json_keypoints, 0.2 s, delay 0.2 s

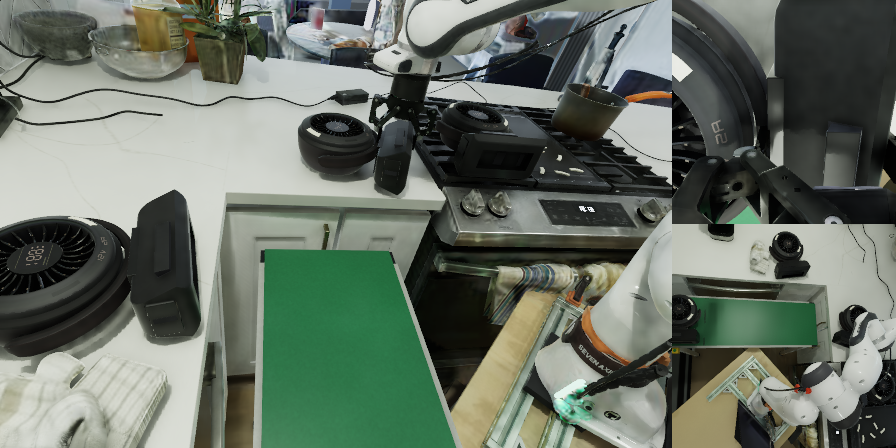R 547 -74 108, -3 -1 -100, -87 -49 3, 77. Camera 180 637 486, 44 -64 -63, -74 -66 15
{"arm": {"points": [550.8, -73.6, 228.1, 589.6, -50.6, 106.8, 505.3, -98.4, 109.5]}}

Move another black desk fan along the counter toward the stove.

{"arm": {"points": [550.1, -69.2, 240.4, 574.3, -55.2, 120.3, 525.1, -83.5, 120.5]}}
